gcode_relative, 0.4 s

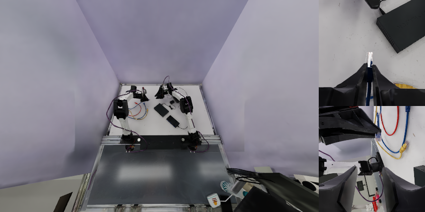R 446 49 137, -8 97 -25, 0 -25 -97, 36. L 426 147 109, 13 -90 -41, -98 -18 8, 8. Camera -171 11 954, 52 0 -86, -1 -100 -1

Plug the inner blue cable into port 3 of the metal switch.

T1 G91 G1 X-1.5 Y16.1 Z-4.1 A-0.2 B0.0 C-0.2 S36.0
T2 G91 G1 X-0.5 Y0.2 Z-0.1 A0.0 B-0.2 C-0.6 S0.0
